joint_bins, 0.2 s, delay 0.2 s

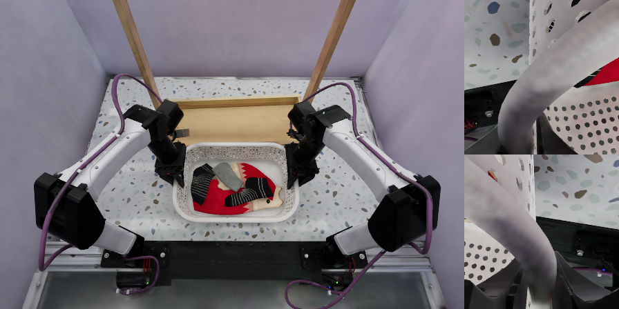R joints 22 87 74 -78 -12 21, 185 -170 147, -10 19 -98, 2 -98 -19, 13. L joints -24 87 73 -76 14 -22, 188 166 144, -9 -22 -97, -2 -97 23, 14. Camera -112 11 859, 48 0 -88, 0 -100 0

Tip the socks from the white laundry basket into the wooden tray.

128 126 126 130 128 129 0 128 128 128 128 128 128 0
